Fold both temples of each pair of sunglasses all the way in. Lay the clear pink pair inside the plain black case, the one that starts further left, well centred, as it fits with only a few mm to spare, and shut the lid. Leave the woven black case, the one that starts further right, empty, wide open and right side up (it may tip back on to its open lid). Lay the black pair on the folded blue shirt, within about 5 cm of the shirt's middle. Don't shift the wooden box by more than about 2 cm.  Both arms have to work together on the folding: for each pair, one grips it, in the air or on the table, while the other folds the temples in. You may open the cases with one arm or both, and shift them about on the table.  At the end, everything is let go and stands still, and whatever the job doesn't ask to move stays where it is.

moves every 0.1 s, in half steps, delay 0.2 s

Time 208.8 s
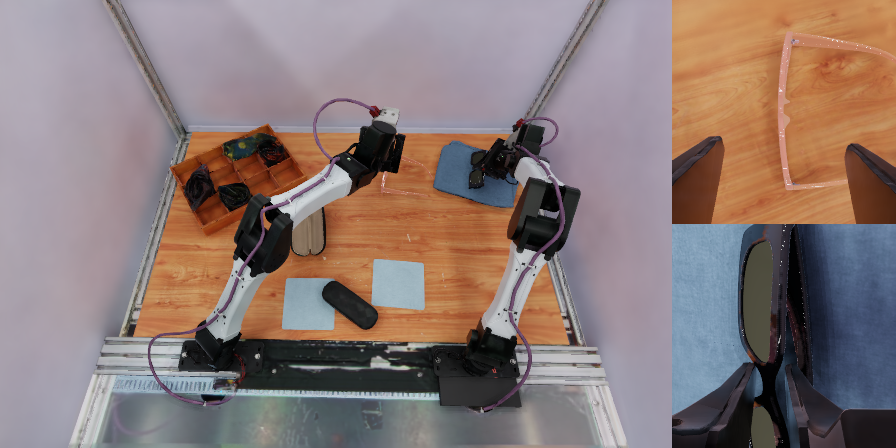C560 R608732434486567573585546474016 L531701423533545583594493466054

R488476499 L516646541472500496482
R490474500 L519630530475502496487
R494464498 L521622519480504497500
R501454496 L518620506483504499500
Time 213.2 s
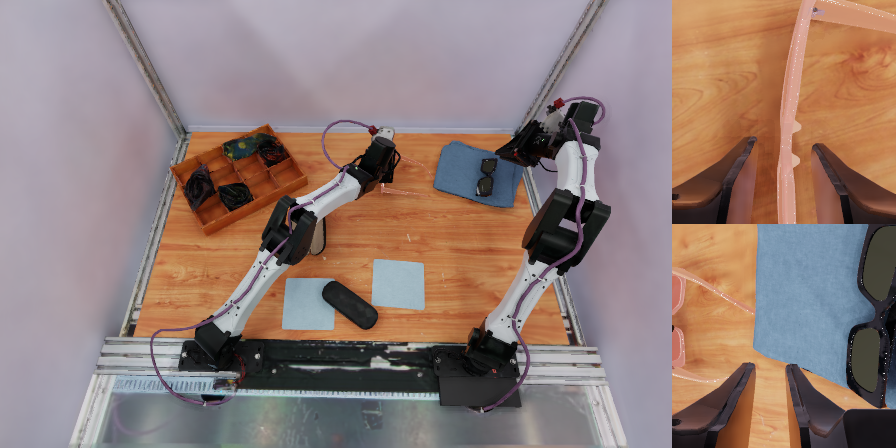C560 R611702422468562571578560483017 L535734433534554577594483470029

hold
hold
hold
R501498498498500499483 L500502500500500500472
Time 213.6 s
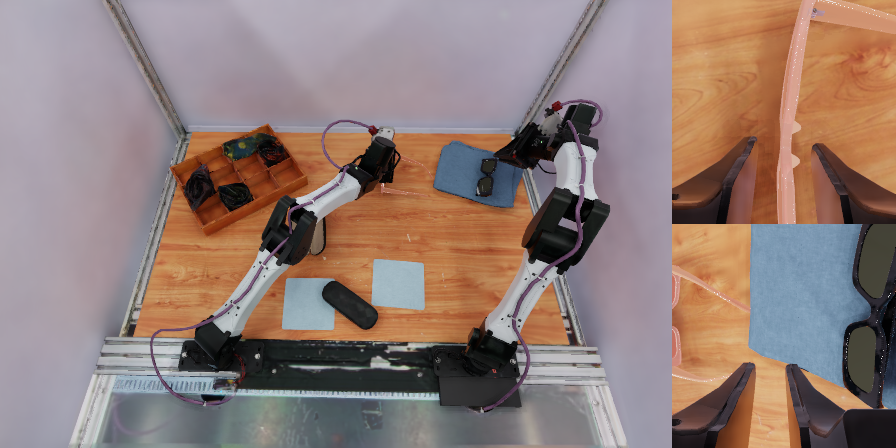C560 R611704421467563570577561482017 L536734433534554577594483470029

R503498500498500499483 L500502500500500500472
R501498498498500499490 L500502500500500500482
hold
hold
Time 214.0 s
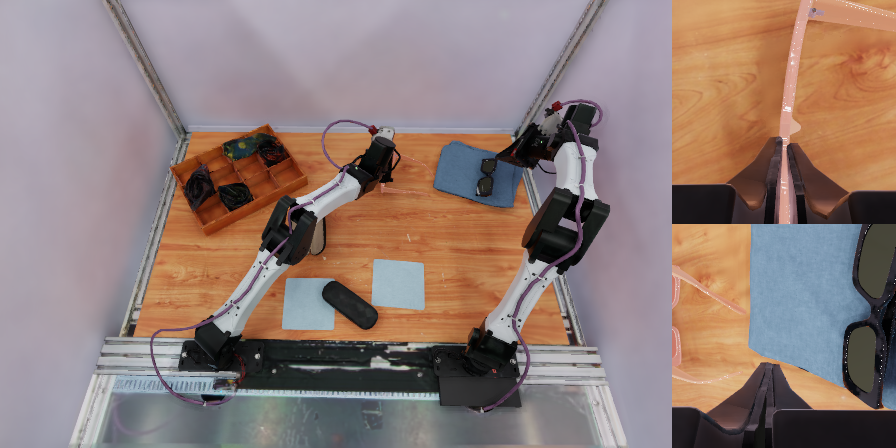C560 R611704421467563570577561482000 L536733434534554577594483470005

R503496500
R488492499502498501500 L498488499
R477488497502496507500 L497474500
R449484491502492517500 L497444498498500499496
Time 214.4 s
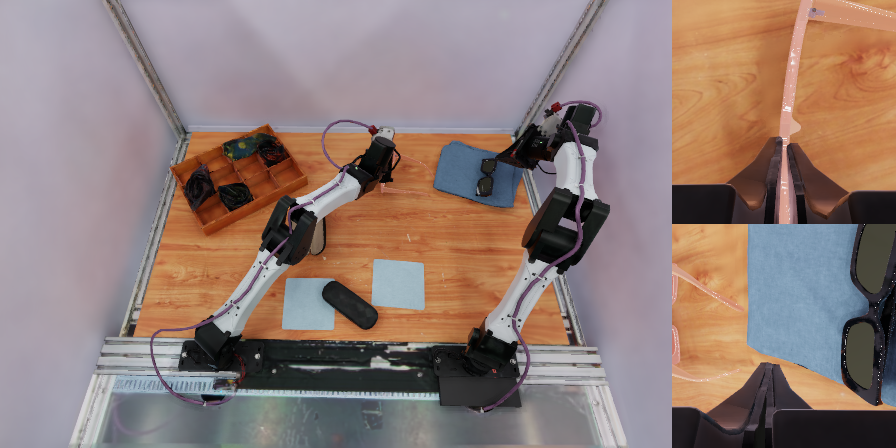C560 R611705421467564569577560481000 L536733434534554577594483470005

R421478484502488524500 L496416492498500496496
R421478484502488524500 L499418494
R408462482503484528500 L491414475499498482496
R404440483509484530500 L485422458496494469496
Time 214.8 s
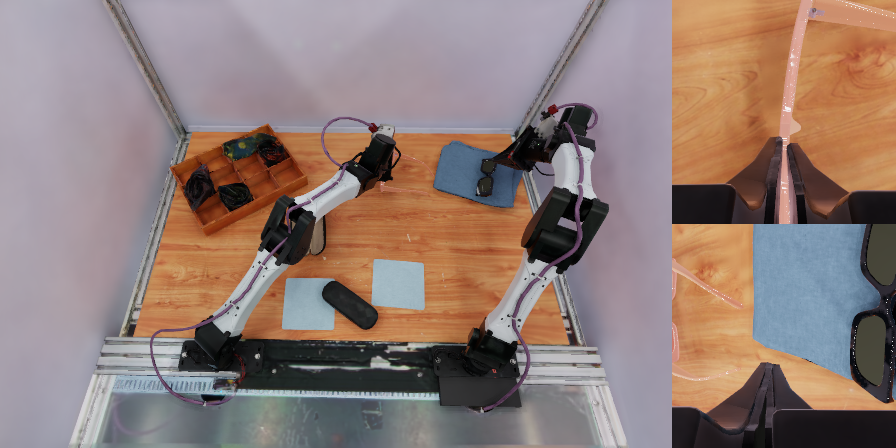C560 R607707420463565567575563480000 L535729433534555576594483470005

R421438484510488526500 L485452458494494475496
R412436480511486529500 L489452456495494464496
R406436480512484530500 L490454457498492453496
R421442481512486527500 L486484456494494462496
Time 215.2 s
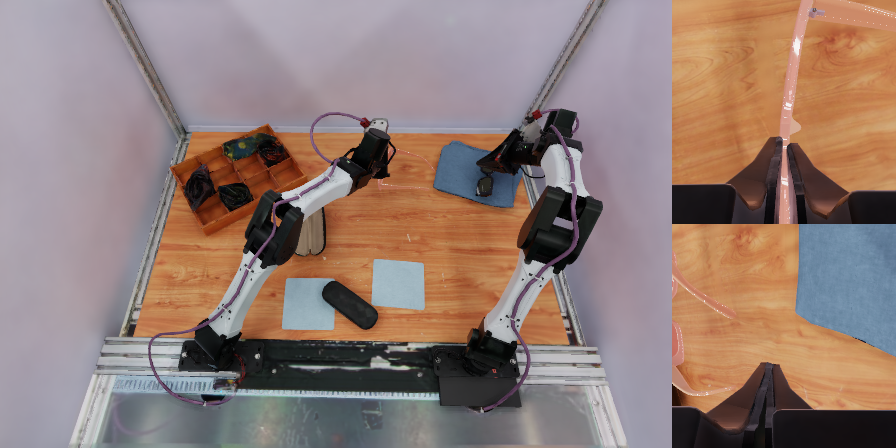C560 R596707418453562563568571482000 L532718426537553576593475473005

R411440481512486530500 L486476456493492457496
R406438480513484533500 L489460459499490449496
R421442481511486529500 L487474465498492458496
R412438480511484531500 L485470458497492455496
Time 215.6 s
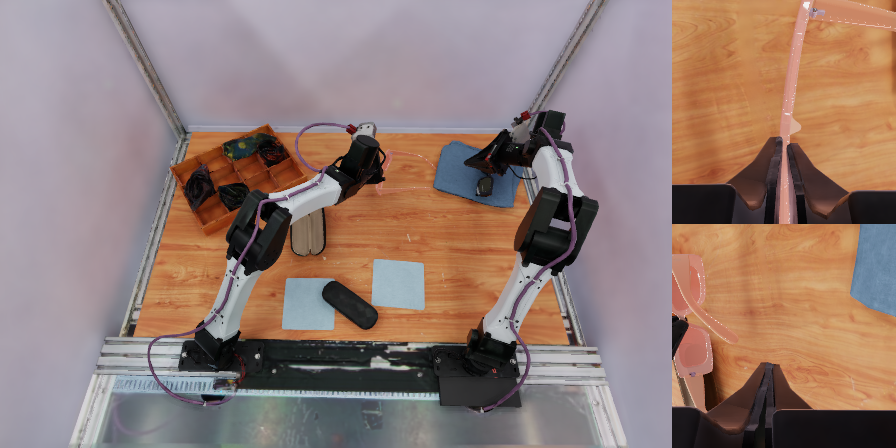C560 R586704416444556561561578485000 L528715418543549576588459477005

R408436479511484531500 L488462460499490449496
R424442477509486527500 L487478465496492459496
R416438475509484530500 L485476458494492455496
R410434476513484533500 L488466457495492451496
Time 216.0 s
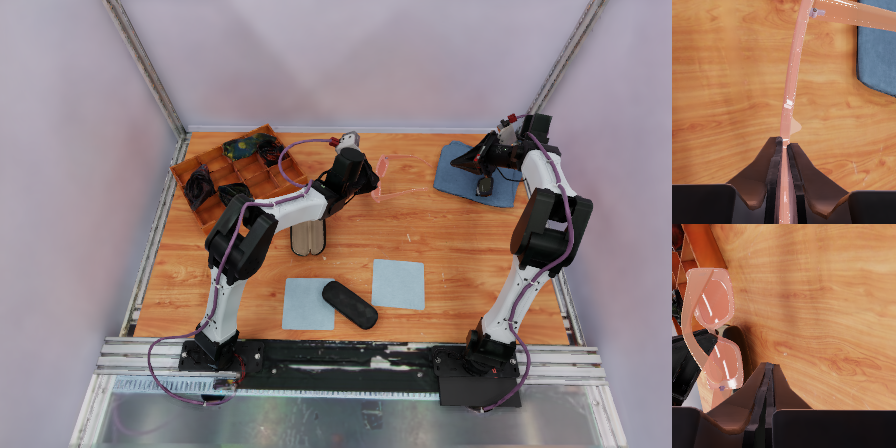C560 R576702414435549558552584487000 L524712409548543577580443482005

R426442475511486529500 L485480461495494461496
R417438473509484530500 L484478455493492457496
R413434475511482531500 L486470453495492451496
R428440475511486529500 L488484457495494461496
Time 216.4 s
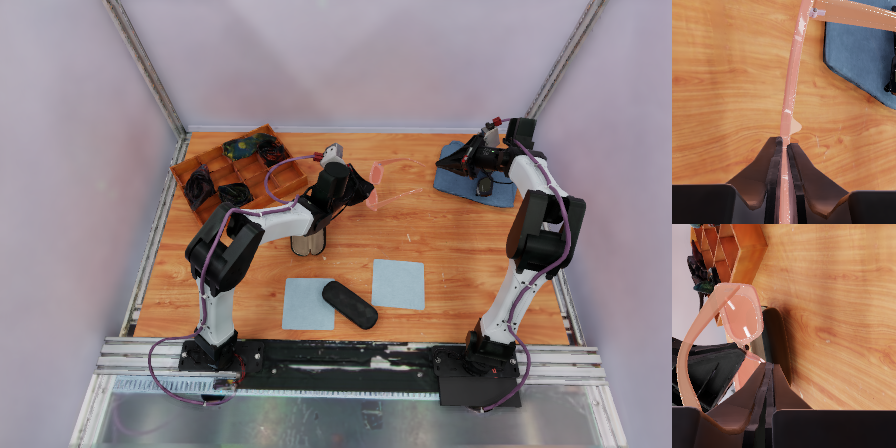C560 R565700412427541554543590489000 L520708401551536578569429487005

R419440470509484530500 L484482452495494458496
R415436469510482533500 L485472451495492451496
R431438472512486527500 L488484457495494461496
R422436470512482530500 L487480449495494458496
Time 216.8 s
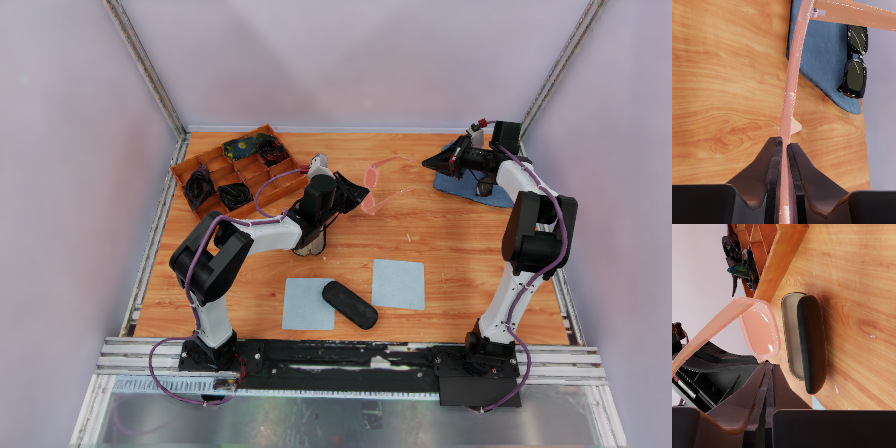C560 R555698411420533551533594490000 L515705394553528580555417492005

R423434468512482530500 L494474449496494456496
R435438470512484527500 L492484451494496462496
R436440468510484526500 L492486455494494465496
R445442470510486523500 L492484468495494468496
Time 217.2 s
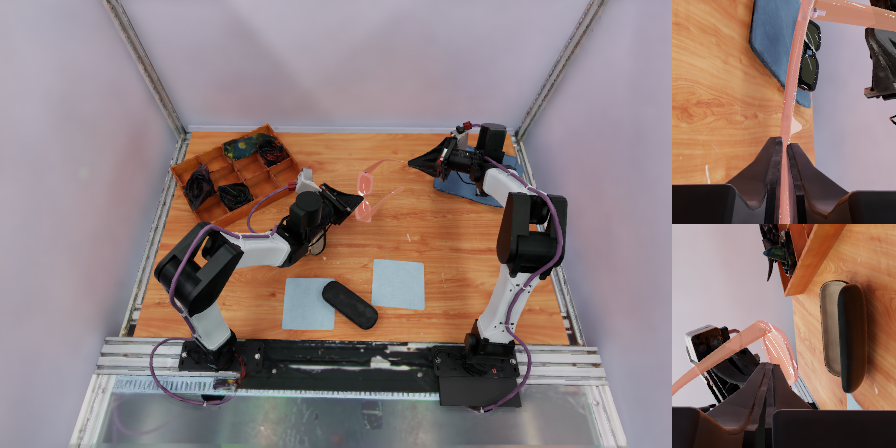C560 R545696409415523547522597491000 L511702386556520581539408496005

R451448472511488521500 L492492468495492471496
R457454471508488519500 L494498472494494475496
R462460473508488516500 L497500478496494479496
R471468475506490512500 L498504486497496485496
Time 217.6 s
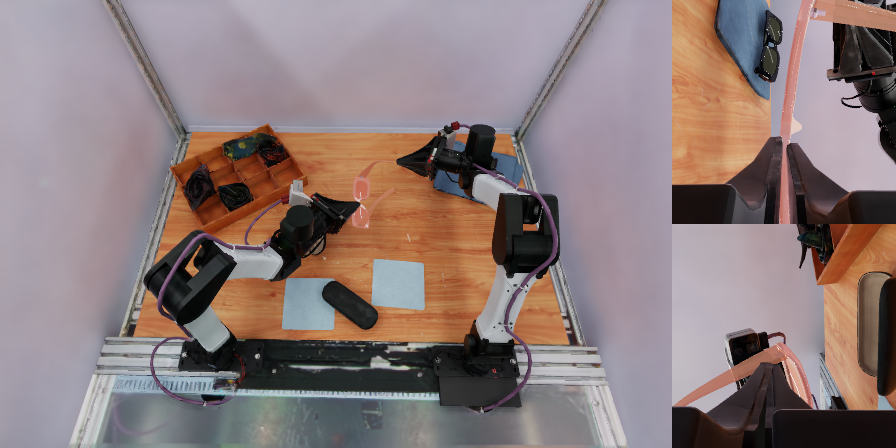C560 R537692408411514544513599493000 L509699380556513582524403498005

R476476476505492509500 L497504488497496488496
R476484476503492510500 L498506486496496489496
R474486475503490510500 L498508483496496489496
R473486476503490510500 L499510482495498491496
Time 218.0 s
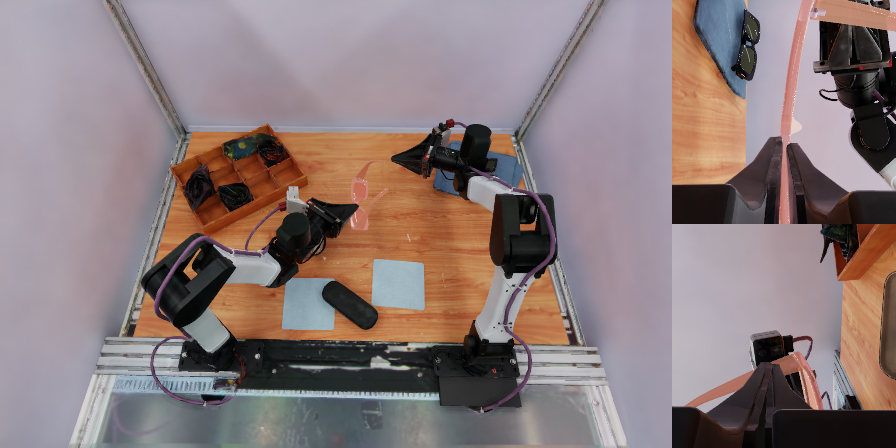C560 R534688407410509542508600496000 L508697377556509583516401499005

R477492477501492508500 L500512487495498494496
R483498479499492507500 L501516493495498496496
R488504480499494504500 L505516496
R491506483499494504500 L505520496
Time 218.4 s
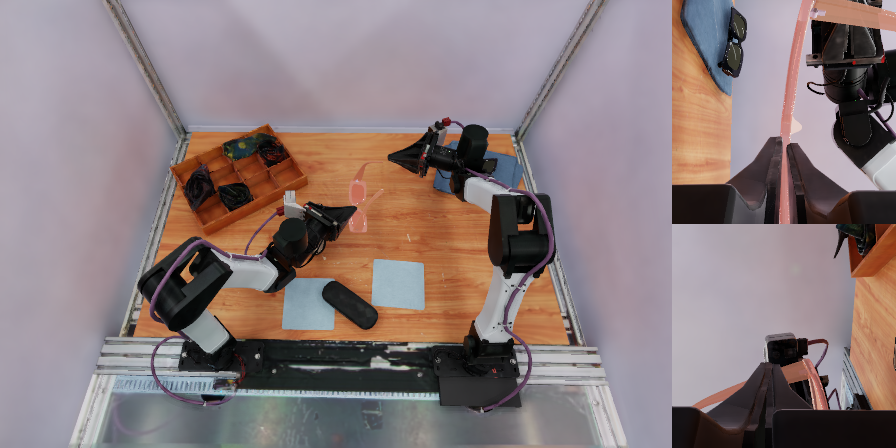C560 R531686406409506541505600497000 L507696375555506583512401500005

R491508483499494502500 L505522496
R491508483499494502500 L507524498
R492508484 L507524498
R494504488 L506524499
